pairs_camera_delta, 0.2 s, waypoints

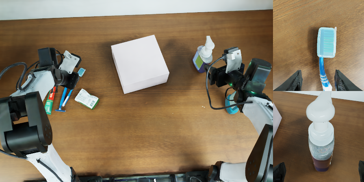R 304 -101 863, -31 -56 76, 94 -32 15, 86. L -267 -57 957, 16 -6 99, 92 37 -13, 38. Camera 899, 0 -36 -93

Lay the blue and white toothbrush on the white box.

R: position x=+1 y=+0 z=+0 rotation rx=-0.4 ry=+0.6 rz=+0.1 grip=+1 | L: position x=+4 y=+14 z=+6 rotation rx=-1.8 ry=+0.7 rz=-0.3 grip=+1
